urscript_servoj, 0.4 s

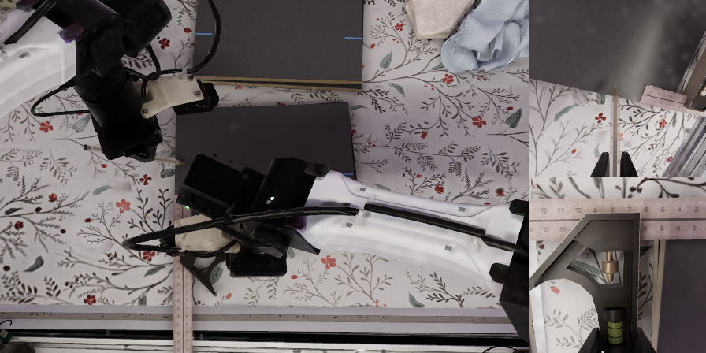R joints 69 125 96 -51 -4 -25, 159 35 39, -1 21 -98, 100 6 0, 26. L joints -35 115 92 -73 14 34, 269 162 91, -22 -16 -96, -90 -35 26, 7. Camera -7 -1 875, 30 1 -95, 1 -100 -1
servoj([1.2025, 2.1786, 1.6761, -0.8874, -0.0711, -0.4407]) # right
rq_move(185) # right
servoj([-0.6106, 2.0072, 1.6121, -1.2686, 0.2516, 0.5903]) # left
rq_move(236) # left

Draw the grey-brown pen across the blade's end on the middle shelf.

servoj([1.1898, 2.1838, 1.6964, -0.8804, -0.0616, -0.4403]) # right
rq_move(255) # right
servoj([-0.6077, 2.0034, 1.6008, -1.2596, 0.2873, 0.6056]) # left
rq_move(255) # left
